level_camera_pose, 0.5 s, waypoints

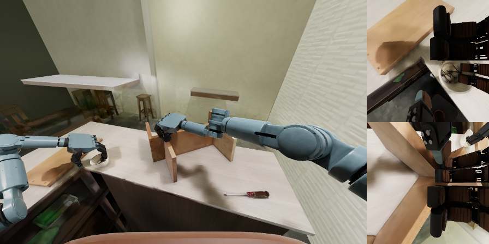R -102 386 489, -2 100 0, 53 1 -85, 0, tips -73 -89 89, -67 -95 101, -41 -92 86, -14 -82 62, 5 -92 53. L -504 490 433, -42 88 -22, 38 39 84, 86, tips -77 65 114, -91 159 115, -70 177 111, -12 82 60, 8 92 54. Base. Camera 561, 0 50 86, 100 0 0
R475597372498600500553501415000t500500500i500500500m500500500r500500500l500500500 L374623358458588478538539584086t500500500i500500500m500500500r500500500l500500500 B500500500

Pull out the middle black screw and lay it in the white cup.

R474597372500600500553500415000t500501502r500500499l500500499 L373622358458588479538539584090i499502500m499502500r500500501l500500499
